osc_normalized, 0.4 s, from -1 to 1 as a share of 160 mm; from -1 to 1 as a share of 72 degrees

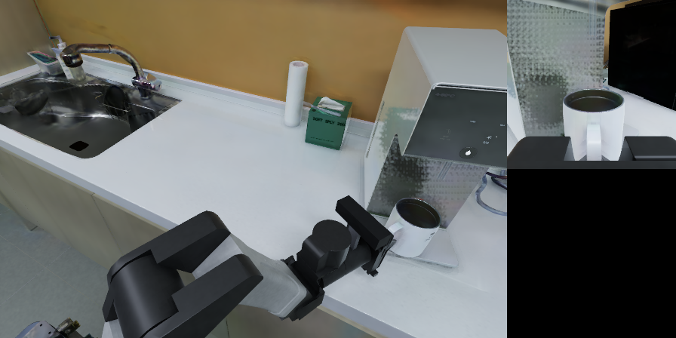R 501 -287 64, 83 -55 3, -55 -83 1, 11. Camera 70 -210 544, 67 36 -65, 47 -88 0

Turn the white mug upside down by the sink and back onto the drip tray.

[-0.132, 0.284, 0.042, 0.006, 0.007, 0.122, 1.00]
